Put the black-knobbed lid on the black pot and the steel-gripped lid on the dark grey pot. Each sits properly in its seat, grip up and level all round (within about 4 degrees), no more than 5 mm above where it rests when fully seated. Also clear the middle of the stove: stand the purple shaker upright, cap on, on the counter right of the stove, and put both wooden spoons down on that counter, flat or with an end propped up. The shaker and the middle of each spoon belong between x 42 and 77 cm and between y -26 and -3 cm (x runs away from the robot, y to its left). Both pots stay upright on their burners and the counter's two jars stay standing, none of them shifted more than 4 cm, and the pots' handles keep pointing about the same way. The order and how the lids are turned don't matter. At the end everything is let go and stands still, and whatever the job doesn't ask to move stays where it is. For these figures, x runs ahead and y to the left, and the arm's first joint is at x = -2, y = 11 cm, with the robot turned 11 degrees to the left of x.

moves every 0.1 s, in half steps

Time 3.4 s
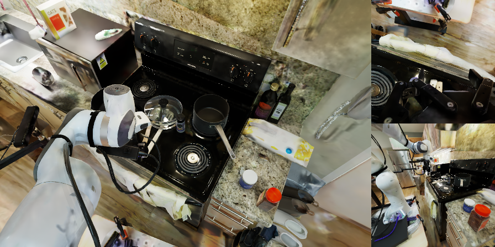C556 R447698338491598484402494517088e451601233

R506492520503500500500
R511484537504498499500
R524482572508498497500
R530484595511498497500
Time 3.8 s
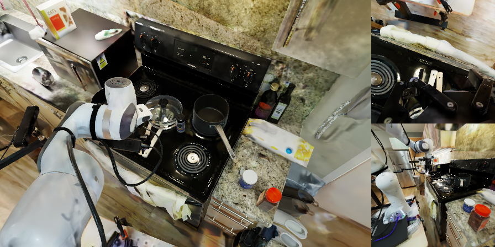C556 R450695348492599489401494516088e452601239

R539484620516496496500
R540480627517494494500
R540478633517496494500
R541480631516496496500
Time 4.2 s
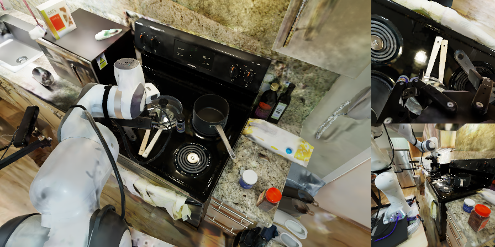C556 R458692374496600501401496512088e455601255

R543480633516496496500
R543478633517496494500
R536480617516496496500
R531484602513496496500
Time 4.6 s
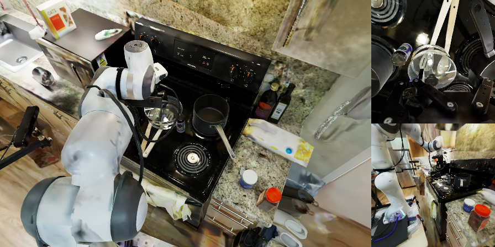C556 R466688399498599513400497509088e459605272

R524488572508498497500
R517490554506498497500
R507494524
R503498508
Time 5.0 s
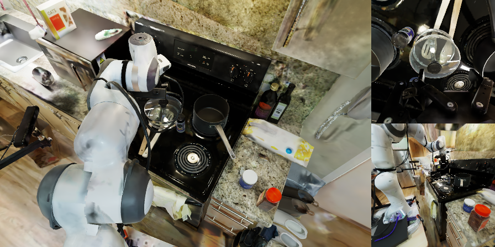C556 R468687408500599517400498508088e461608278

hold
hold
hold
R506518514503502500500
R510538527504502501500
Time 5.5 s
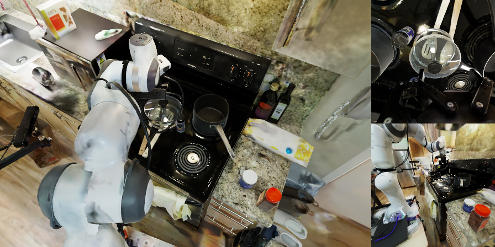C556 R469689410500598518400498508088e461608280

R519564544506502503500
R520572551504502504500
R517568551506502506500
R513566547507502504500
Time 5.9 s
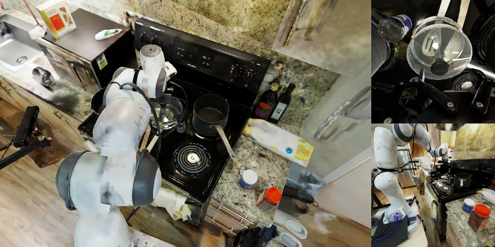C556 R473703419498598521401495510088e464613289

R509562534
R504562524
R500550517
R500542517
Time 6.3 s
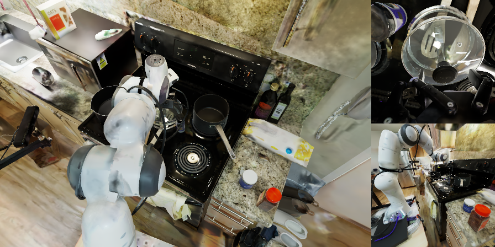C556 R473715423497597522401495510088e465618294

R500526511
R501518507
R501506504500500500460
R500502503500500500460
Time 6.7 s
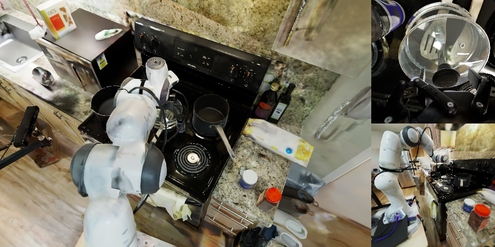C556 R473718424497597522401495510081e466619296

R500500503500500500460
R501500501500500500460
R501502501500500500460
R501502501500500500460
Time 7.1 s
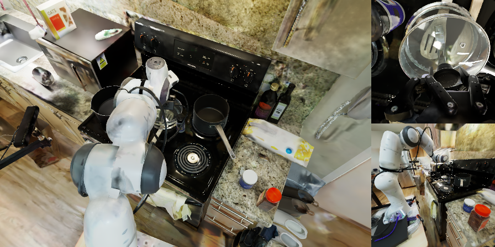C556 R473718424497597523401495510055e466619296

R501502501500500500460
R501502501500500500460
R501502501500500500460
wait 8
R500476500
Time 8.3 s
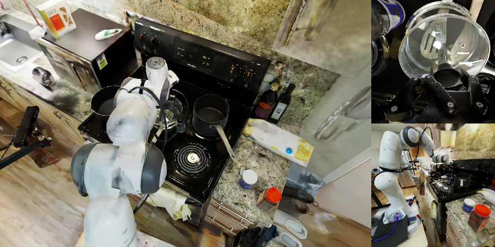C556 R473718424497597522401495510055e466619296

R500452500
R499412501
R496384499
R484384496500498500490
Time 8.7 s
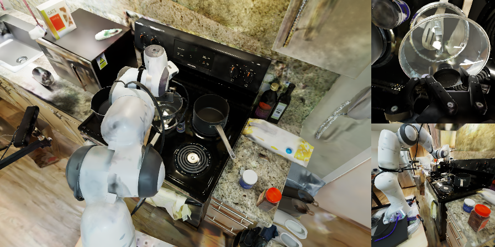C556 R474702425497597522401495509055e465617293

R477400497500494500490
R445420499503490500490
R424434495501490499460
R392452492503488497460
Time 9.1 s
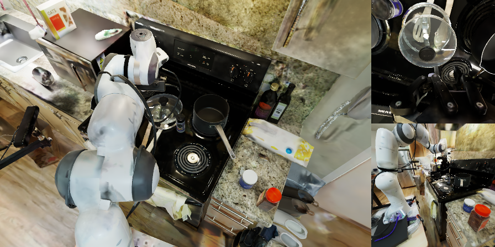C556 R461687424496597524400496502032e462614290

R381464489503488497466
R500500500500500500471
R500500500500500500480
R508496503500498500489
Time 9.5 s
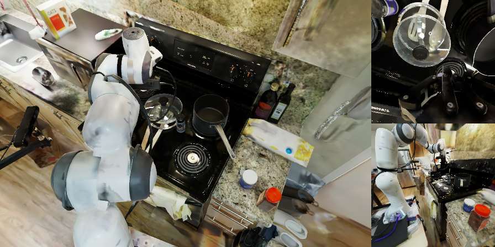C556 R456687425496597524400496499001e461614289

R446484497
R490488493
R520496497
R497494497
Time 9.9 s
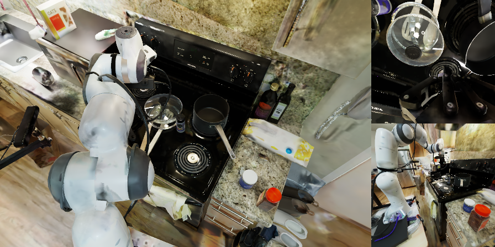C556 R452686424496597524400496498000e459614289

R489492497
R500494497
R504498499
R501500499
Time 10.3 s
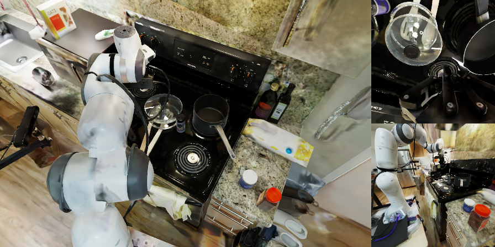C556 R452685424496597524400496499000e459613289

hold
hold
R517508500500502500540
R535520501497504500540
R559534503494508500540
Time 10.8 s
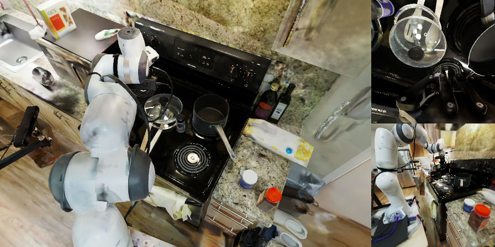C556 R457688424497597522400496501016e460614289

R566540507493510501540
R566536507493510501540
R559532505493510501540
R542522503496508501540
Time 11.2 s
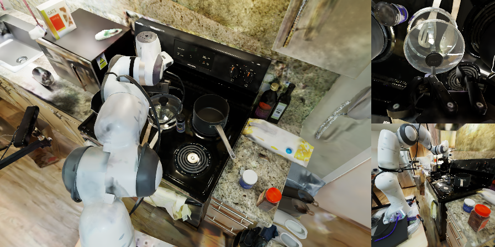C556 R470695424498598518400496508050e464617293

R530518504497506500538
R513506504500502500530
R504502504500500500521
R499500504500500500513
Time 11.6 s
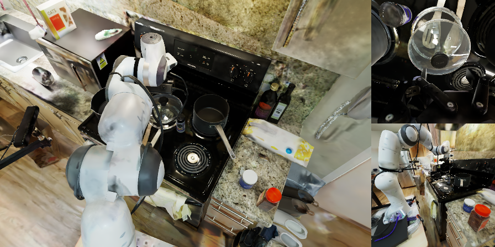C556 R473696424498598517401496510082e464618294

hold
hold
hold
hold
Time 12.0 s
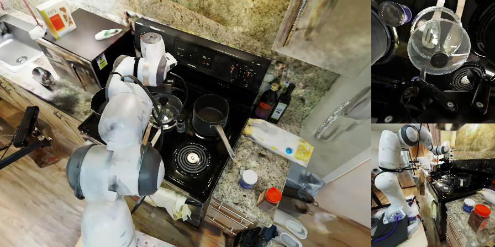C556 R473696425498598517401496510084e465618295

hold
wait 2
R503520506
R504540510
R506560514
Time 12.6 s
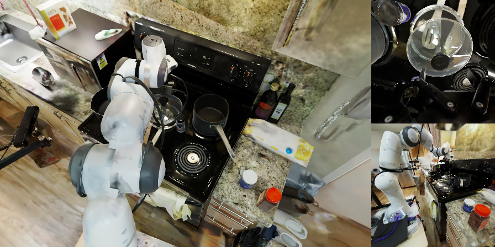C556 R473702426498599517401496510084e465620297

R504562516500498500500
R503556511
R500554511
R500544508
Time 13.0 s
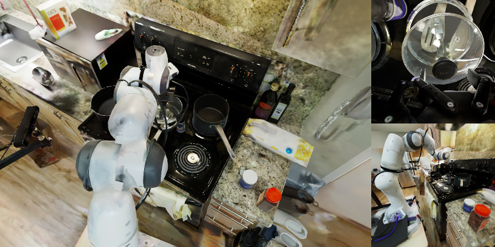C556 R473714428497599516401496510084e466623301

R499534507
R501520504
R501512501
R501506501501500501460
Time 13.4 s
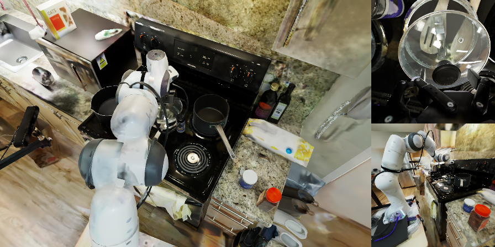C556 R473718429497599516401496510083e466625302

R500502500501500501460
R500500500500500500460
R500500500500500500460
R500500500500500500460
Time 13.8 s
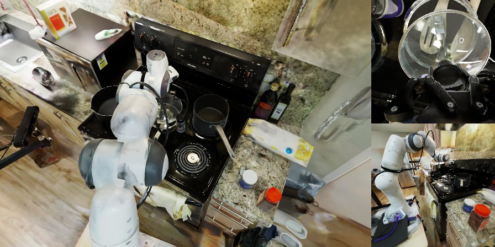C556 R473718429497599516401496510056e466625302

R500500500500500500460
R500500500500500500460
R500500500500500500460
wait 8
R500476500
